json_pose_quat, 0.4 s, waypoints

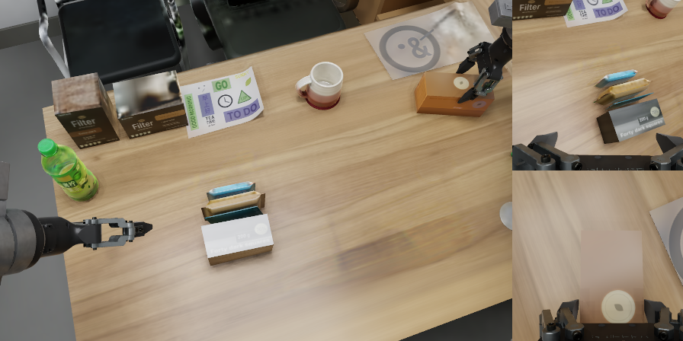R 564 -573 65, 11 21 -97, 93 -36 2, 68. L 387 179 246, 23 -49 -84, -39 -84 38, 103. Camera 119 51 899, 41 -13 -90, -30 -96 0
{"right": {"position": [0.564, -0.573, 0.065], "rotation": [0.056, -0.817, -0.565, -0.103], "gripper": 0.068}, "left": {"position": [0.387, 0.179, 0.246], "rotation": [0.230, 0.944, -0.168, 0.165], "gripper": 0.103}}

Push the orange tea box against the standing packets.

{"right": {"position": [0.565, -0.573, 0.066], "rotation": [0.056, -0.816, -0.567, -0.103], "gripper": 0.045}, "left": {"rotation": [0.230, 0.944, -0.168, 0.166]}}
